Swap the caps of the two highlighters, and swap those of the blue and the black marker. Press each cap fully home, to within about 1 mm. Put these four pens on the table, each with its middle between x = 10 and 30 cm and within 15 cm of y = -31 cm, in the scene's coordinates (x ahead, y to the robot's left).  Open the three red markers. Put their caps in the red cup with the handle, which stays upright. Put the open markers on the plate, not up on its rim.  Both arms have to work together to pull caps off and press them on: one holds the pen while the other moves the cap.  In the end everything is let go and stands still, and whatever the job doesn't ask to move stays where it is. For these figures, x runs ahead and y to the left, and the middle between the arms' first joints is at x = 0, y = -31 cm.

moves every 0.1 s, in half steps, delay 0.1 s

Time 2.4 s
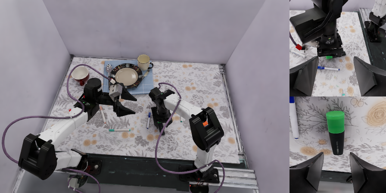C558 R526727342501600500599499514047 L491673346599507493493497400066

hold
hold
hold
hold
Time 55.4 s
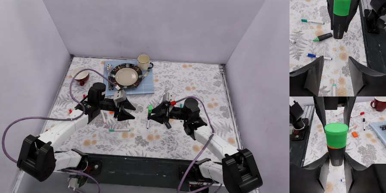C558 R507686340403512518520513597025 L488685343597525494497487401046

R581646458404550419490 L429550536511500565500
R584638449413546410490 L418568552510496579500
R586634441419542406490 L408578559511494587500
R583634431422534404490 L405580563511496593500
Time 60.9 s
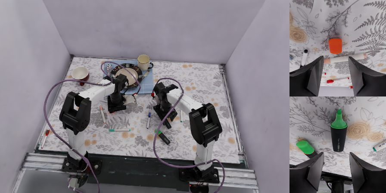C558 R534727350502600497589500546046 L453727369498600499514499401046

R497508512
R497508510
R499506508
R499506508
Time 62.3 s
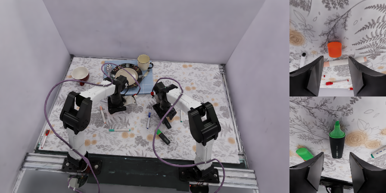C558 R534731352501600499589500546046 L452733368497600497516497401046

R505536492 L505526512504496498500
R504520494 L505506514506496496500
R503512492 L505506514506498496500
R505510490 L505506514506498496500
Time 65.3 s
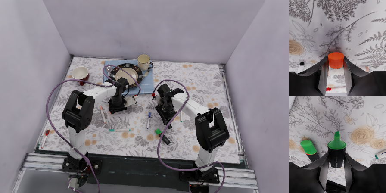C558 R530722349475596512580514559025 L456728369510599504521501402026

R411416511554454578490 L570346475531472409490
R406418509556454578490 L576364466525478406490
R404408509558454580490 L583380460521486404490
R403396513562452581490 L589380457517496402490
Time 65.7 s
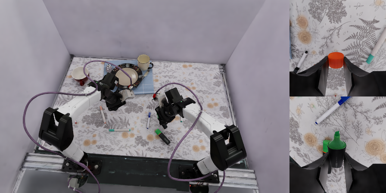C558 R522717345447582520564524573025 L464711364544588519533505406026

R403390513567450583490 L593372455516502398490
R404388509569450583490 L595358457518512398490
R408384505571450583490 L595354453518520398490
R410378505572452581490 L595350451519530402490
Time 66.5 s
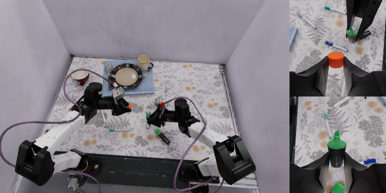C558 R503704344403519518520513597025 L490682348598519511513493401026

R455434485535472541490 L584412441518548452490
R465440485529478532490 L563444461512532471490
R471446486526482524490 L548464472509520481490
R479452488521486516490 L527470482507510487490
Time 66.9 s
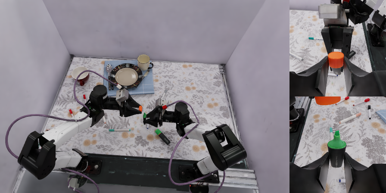C558 R500701343401507512513508599025 L499677343600505496496496400026

R483460489517490513490 L513474491505506492490
R485468491513492509490 L504480496504502496490
R487474493511492507490 L502484498
R487478493508492505490 L502486498
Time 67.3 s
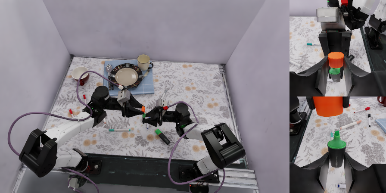C558 R499699343401503510511504599025 L501675342600503494494498400026

R489478493506494506490 L502486498
R490478495506496506490 L502486498
R492482499506498504490 L502486498
R496486502 L502486498
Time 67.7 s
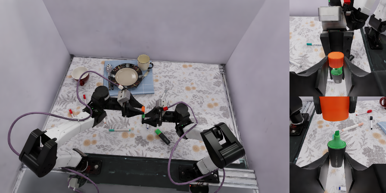C558 R498698341400501508508503600025 L501675342600503494494497400026

R498490504 L502486498
R498490504 L500488498
R498490504 L500488500
R500492504 L500488500
R500494502 L500490500
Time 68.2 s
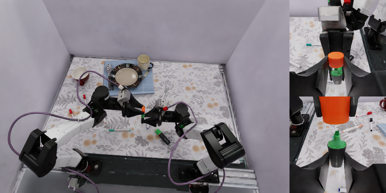C558 R497697341400501508508502600025 L501674342600502494494498400026

R500496502 L498494500
hold
hold
L500506500
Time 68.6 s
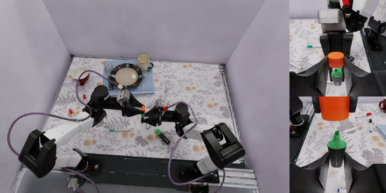C558 R497696342400500508508501600025 L501673342600502494494499400026

L500504502
L500504502
L500504500
L500504502
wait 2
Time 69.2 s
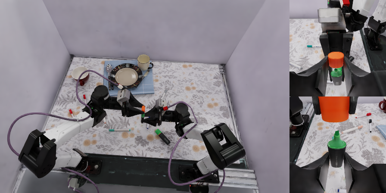C558 R497696342400501508508502600025 L501673342600502494494499400026

hold
hold
R504484502504498496490
R508470503509496489490
R508462503507496491490
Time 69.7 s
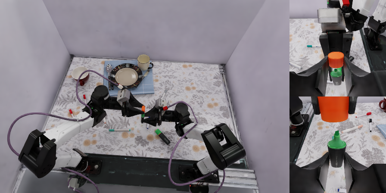C558 R497692342400502507507498600025 L501673342600502494494499400026

R506470500503496492490
R506494496495498492490
R506504498491498493490
R506492498494498496490
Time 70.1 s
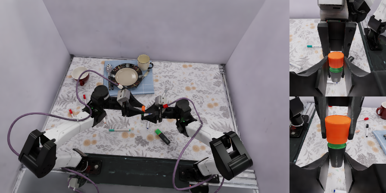C558 R497689342400504506506496600025 L501673342600502494494499400026

R504482500
R502476502502498502490 L498520500494500502490
R502466504510498505490 L498540500490500507490
R497426510529498514490 L496582496473498518490
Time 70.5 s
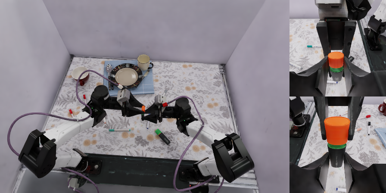C558 R497688342400506506506499600025 L501673342600502494494499400026

R491386515548496522490 L493622492456498529490
R487356517562494529490 L491648489447498536490
R486328521575494534490 L487672485435498543490
R486330521575494534490 L487666481437498541490
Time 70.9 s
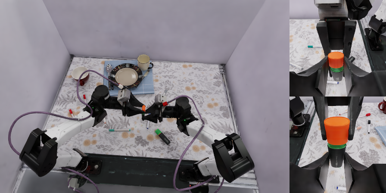C558 R498688343400507507507500600025 L502673343600501494494500400026

R485334517575492534490 L484666475435500543490
R488382505554492524490 L484618473454500530490
R494430494533494516490 L486568475475500516490
R497464490517496509490 L488530477488502507490
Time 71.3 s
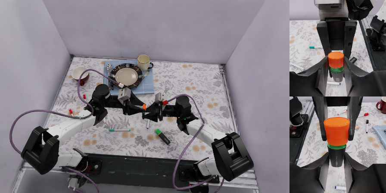C558 R498688344401507508508501600025 L502673344600501494494500400026

R501498486500496502490 L492500481502502498490
R501502486500496500490 L495500484502502498490
R501510488496496498490 L495502488502500498490
R499500490502496502490 L495516488496500502490
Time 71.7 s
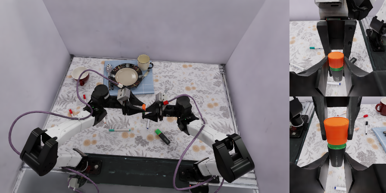C558 R498687343400506508508499600025 L502672343600500494494501400026

R497488492506496504490 L495530486490500507490
R497488492506496504490 L495530486492500505490
R497488492506496504490 L495528486492500505490
R497490492506496504490 L495524488494500504490
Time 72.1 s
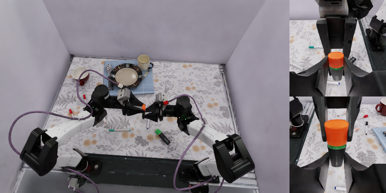C558 R498687343400506508507499600025 L501673343600501494494500400026

R498492494506496504490 L495520488494500504490
R498492494506496504490 L495520488494502504490
R498492494506496504490 L495522488494502504490
R498492494506498504490 L495522490494502504490
R500494496 L497522492494500504490
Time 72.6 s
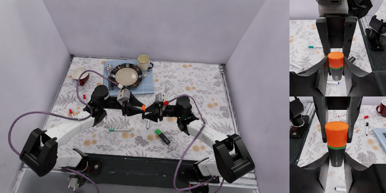C558 R498687342400506506506498600025 L501673342600501494494500400026

R500494500 L498520496494500504490
R502492502 L500518498494500504490
R500490506 L498514500
R500490504 L498514500
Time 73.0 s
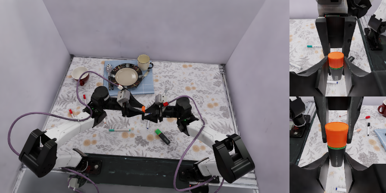C558 R498687342400505506506498600025 L501674342600501494494499400026

R500490504 L498514502
R502492504 L498514500
R502496504 L500510502
R500496504 L500508502
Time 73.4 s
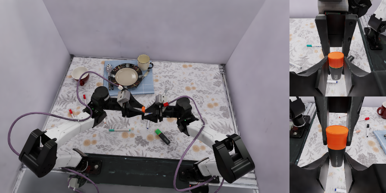C558 R498686342400505505505497600025 L501675342600502494494499400026

R500496502 L500508502
R500496502 L500506502
R500496502 L500506500
R500496502 L500506500
R500496502 L500506500
R500496502 L500506500
R500496502 L500506500
R500496502 L500506500
R500496500 L500506500
R500496500 L500506500
R500496500 L500506500498500500522
R500496500 L500506500498500500522
R500496500 L498506500498500500520
R500512500494500496490 L498480502508500495500
R518540499481502487490 L484448501519504487500
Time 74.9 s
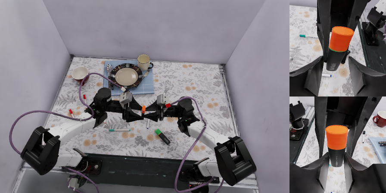C558 R498681341400500505505488599025 L500683341599508493494487401046

R540558495474502480490 L468444496521506486500
R553580480463508465490 L432444499521508486500
R559598463456512449490 L403448495521508486500
R552606452453518435490 L402454499521508486500
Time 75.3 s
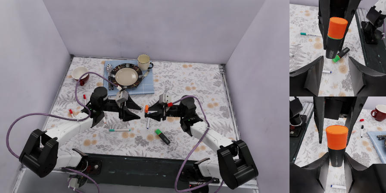C558 R503684341401509509508493599025 L492681342600506495495488401046

R550612452452524425490 L416462502519506489500
R552624450451530413490 L446468500519508492500
R554634440453532405490 L464470499519508492500
R555634430450532401490 L481468493522508494500
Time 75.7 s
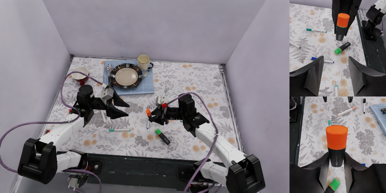C558 R507693337412543519522501598025 L481680344600504495496486401046

R558630425450534401490 L490464495524506494500
R560622423450534403490 L496466494524504494500
R560622425449536404490 L496464498524504494500
R563620427448536402490 L498464500524502494500
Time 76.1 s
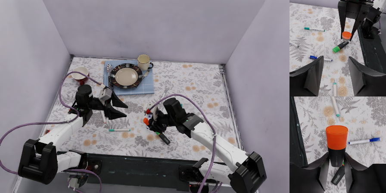C558 R508703330433572519532504595025 L480681344600504494495487401046

R563614427450536401490 L498464500524502494500
R559606433456534403490 L498466502522502494500
R557602435459532405490 L498472504518502495500
R554592446464528417490 L501478508514500495500
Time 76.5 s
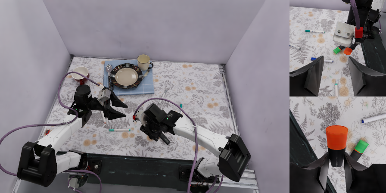C558 R509718322472596509547505588025 L480678343600503493493494400046

R551582454468524424490 L501484508508500497500
R549572462475518442490 L502490506
R546568466480512453490 L500494504
R548556466485508465490
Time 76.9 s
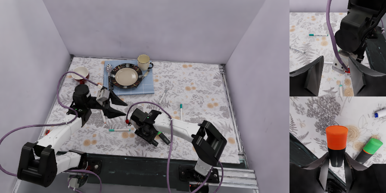C558 R509728321491600503554502584025 L480676344600502493493499400046

R548548466486504471490
R544538469488502475490 L500506500
R548534466486500475490 L500506500
R549532464486500475490 L500504500
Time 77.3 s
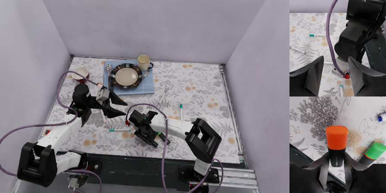C558 R509731321494600503556501583025 L480676344600502493493498400046

R549528462486500475490 L500504502
R549526462486500475490 L500504500
R549524464486500475490
R549524464486500475490
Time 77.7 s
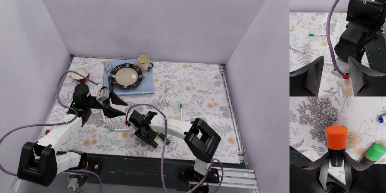C558 R510733321495600503556501583025 L480676344600502493493497400046

R548520466486500477490
R538510473489500483490
R527502482493500486490
R517500489495500490490
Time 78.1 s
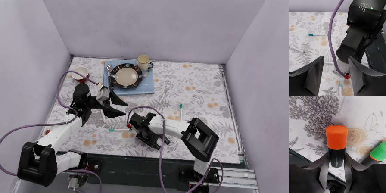C558 R514735318502600499556500583025 L480676344600502493493496400046

R510498493
R504498496
hold
hold
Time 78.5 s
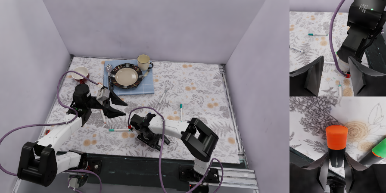C558 R515735317505600497556499583025 L480676344600502493493496400046

R496500502
R496500502
R496500502
R496498502
R496498502
R496498502
R496500502
R496498502500500502518 L495506510494488500483
R496498502500500502518 L488514521484476503483
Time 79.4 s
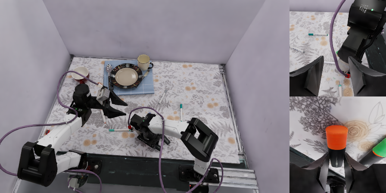C558 R515735317505600497556499583025 L480676344600502494494496400042

R496496502500500502517 L473530538468452506488
R496494502 L460550549455432509500
R502466498500500500500 L450566552445422510500
R510440493496500496500 L448572554441420511500
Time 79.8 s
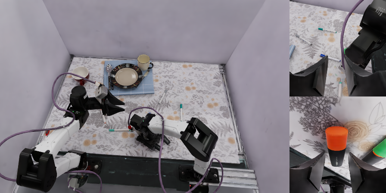C558 R516734317506600497556499583042 L475678350598506519520484403030

R491404511487508517500 L444574556441418511500
R472376528479516538500 L442578557441418511500
R453384562468530559506 L438578553443416510500
R445400588459538569506 L438578551443416510500
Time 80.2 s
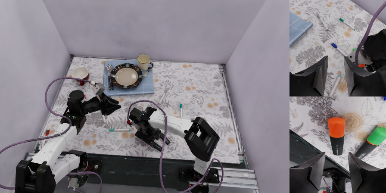C558 R512721323495599491562510578044 L467685357583519552555464425030

R442432601455538574505 L437576547445418510500
R438456605451534574500 L439574545447418510500
R438472607453532572500 L443562542451420510500
R434468613457534573500 L443550546452420508500
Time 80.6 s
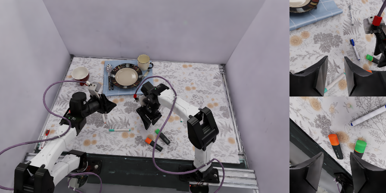C558 R505715343462590479571543556048 L458696363557541572580453463030

R442466603465530567500 L444538548456420507500
R449466588472528558500 L444536548458420507500
R460466559479520546500 L447540542459420509500
R467468541487514537500 L449542538457422509500
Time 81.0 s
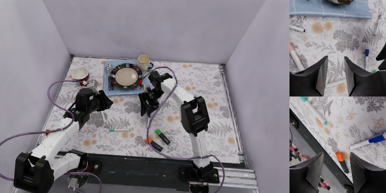C558 R499715358438574474566567535048 L450703370523562575588454511030

R476468524494508529500 L447542536457420509500
R481470517498504522500 L446542534457420509500
R487474515502502520500 L448544530457420511500
R489476515501502518500 L450546524457422511500
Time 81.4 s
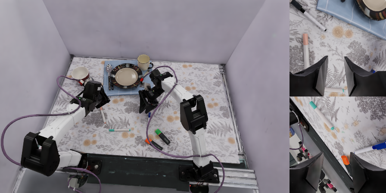C558 R498714359435571474563570532048 L444709377494579561578465552030

R493480513501502516500 L451548518455422513500
R493480513501502516500 L449550514453422514500
R495482512503502514500 L451550516455422515500
R495486508503500510500 L451550518455424515500
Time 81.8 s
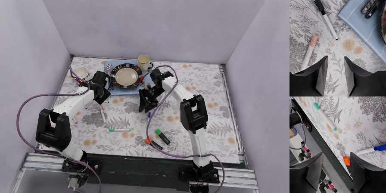C558 R497713361431568475560573531048 L440716383474589537556483581030

R494490504502500506500 L451550518463434515500
R496494500 L455550517469446514500
R498496500 L462546501477464512500
L471540492483476511500
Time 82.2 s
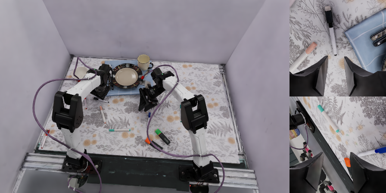C558 R497712361429566475559575532048 L436723389465592518536495593030

L479526486489486509500
L485512489493492509500
L487506493495496508500
L488504495497498508500
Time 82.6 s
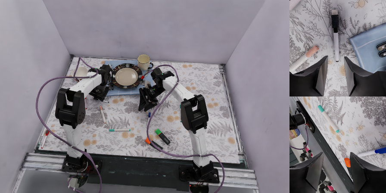C558 R497712361429566475559575532048 L435725387463592514531498595030

L488506495497498508500
L488506495497498508500
L490506495496498506500
L492506497496500504500
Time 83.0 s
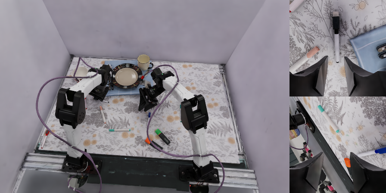C558 R497712361429566475559575531048 L434726387461591512530500595030

L496502498
hold
hold
hold
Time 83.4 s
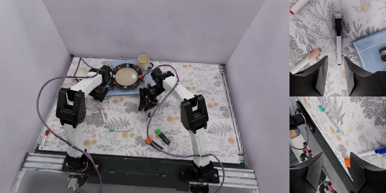C558 R497712361429566475559575531048 L433727387460591511530502595030

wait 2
L500526506500496500500
L501552510500490500500
L501558510500490500500
L501554510502492500500
L500532506504496500500
L500518502
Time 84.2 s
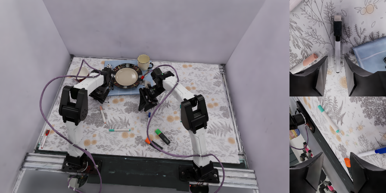C558 R497712361429566475559575532048 L433733389459591510527502596030

L500516498
L500516494
L499516492
L497516492
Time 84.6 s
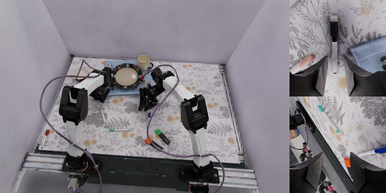C558 R497712361429566475559574532048 L433733388459591510527502596030

L500514494
L500508498
L500508496
L500508496
L500508496
L500508498
L500508496
L500508496
L500508496
L500508498
L500508498
L500508496500498500470
